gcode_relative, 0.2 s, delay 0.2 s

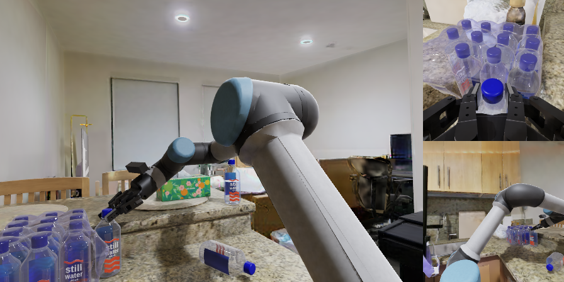R 749 141 165, 0 87 -50, 100 0 -1, 33. Camera 35 426 357, 71 -70 2, -70 -71 -2

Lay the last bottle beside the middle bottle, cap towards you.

G91 G1 X0.1 Y-0.7 Z2.1 A0.1 B0.1 C0.3 S0.0
